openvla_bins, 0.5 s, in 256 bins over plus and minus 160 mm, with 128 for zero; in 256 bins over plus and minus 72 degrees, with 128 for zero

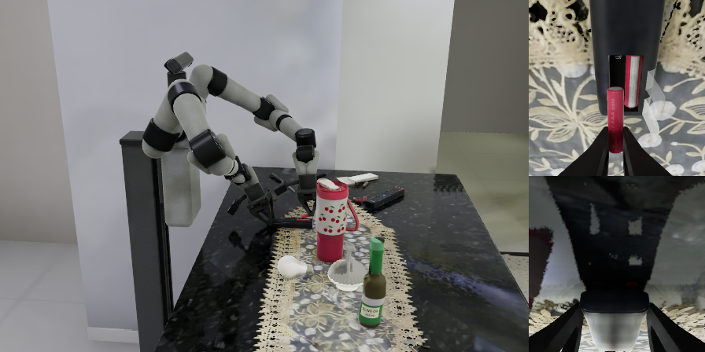R 19 143 1880, 48 84 24, 14 -34 93, 43. L 151 118 1844, 13 94 31, 14 -33 93, 9. Camera 800, 0 -94 -34

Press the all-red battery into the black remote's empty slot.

128 128 128 128 128 128 87 124 135 131 129 129 129 14
